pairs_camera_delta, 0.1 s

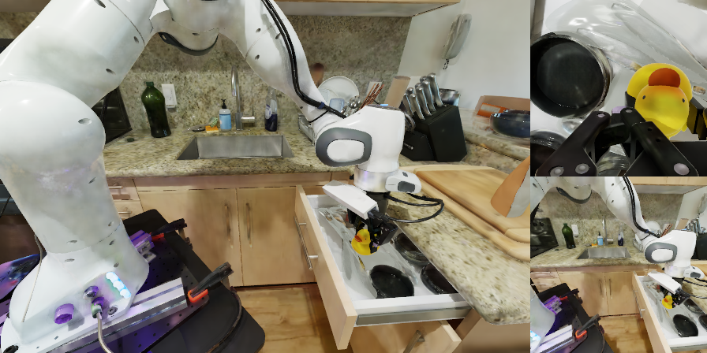R 267 176 558, 7 92 38, -34 -33 88, 46. Camera 346, 0 -89 -46

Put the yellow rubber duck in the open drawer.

position x=+31 y=+22 z=+13 rotation rx=+0.1 ry=+2.2 rz=-1.1 grip=-40
